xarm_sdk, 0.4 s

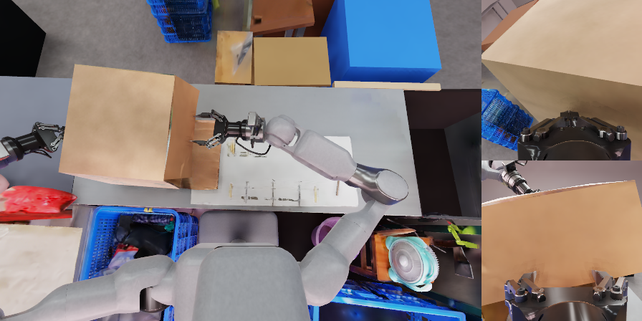R 462 141 280, 11 97 -21, 99 -12 1, 86. L 457 497 326, 59 -54 -59, -80 -38 -46, 0. Camera 154 -24 1081, 24 1 -97, -1 -100 -1
right.set_servo_cartesian([461.7, 141.1, 280.4, 178.5, -78.1, 84.8])
right.set_gripper_position(835)
left.set_servo_cartesian([456.9, 496.7, 326.5, -142.5, -41.5, -91.5])
left.set_gripper_position(0)

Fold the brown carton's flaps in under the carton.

right.set_servo_cartesian([457.6, 85.7, 254.9, 178.2, -78.5, 85.0])
right.set_gripper_position(847)
left.set_servo_cartesian([452.6, 419.2, 371.5, -144.2, -41.3, -92.0])
